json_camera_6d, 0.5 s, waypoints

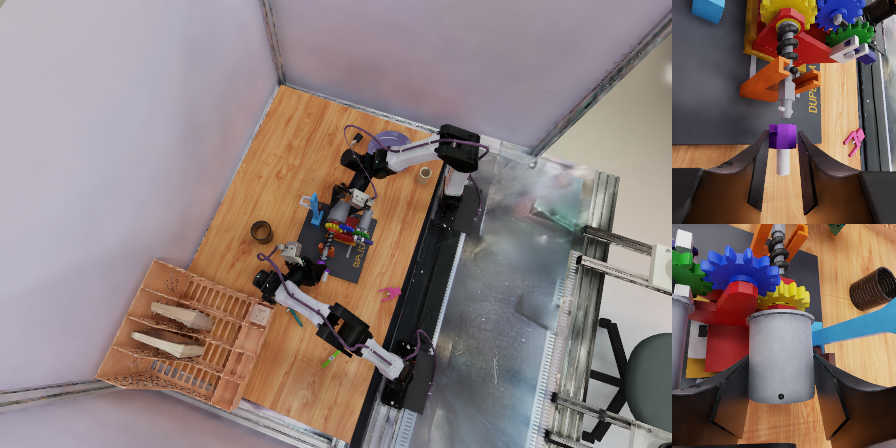R 15 -45 1344, -48 86 20, -86 -40 -32, 60. L -55 134 1291, 54 -57 62, 77 5 -63, 25. Camera 1349, 0 -30 -95
{"right": {"position": [0.015, -0.045, 1.344], "rotation": [0.196, 0.327, -0.925, -0.857, -0.401, -0.323], "gripper": 0.060}, "left": {"position": [-0.055, 0.134, 1.291], "rotation": [-0.326, -0.823, -0.466, 0.774, 0.051, -0.631], "gripper": 0.025}}

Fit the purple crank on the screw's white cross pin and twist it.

{"right": {"position": [0.014, -0.047, 1.344], "rotation": [0.192, 0.329, -0.925, -0.854, -0.408, -0.323], "gripper": 0.019}, "left": {"position": [-0.053, 0.133, 1.290], "rotation": [-0.334, -0.816, -0.472, 0.766, 0.057, -0.640], "gripper": 0.000}}
